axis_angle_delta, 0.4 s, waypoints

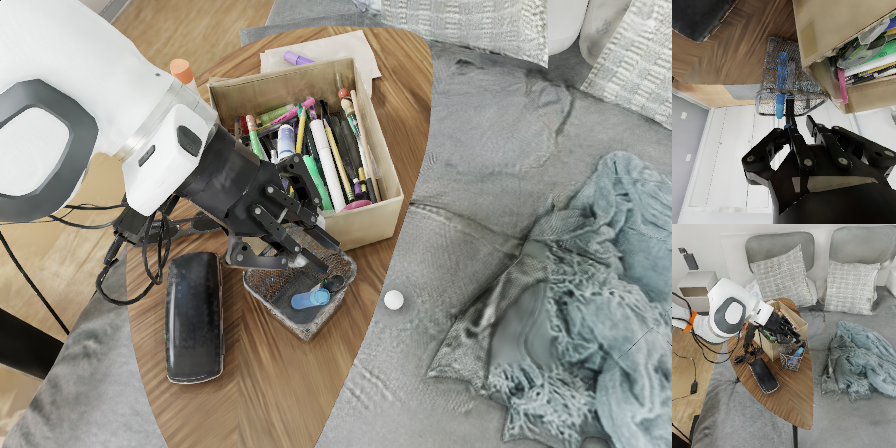R 781 82 133, 74 -15 -65, 22 98 2, 25. Camera 846 -137 648, -10 44 -89, 98 21 0

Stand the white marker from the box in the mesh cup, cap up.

position: -1.0 0.3 2.2; rotation: -0.77 0.01 0.64 1.1; gripper: 2.4
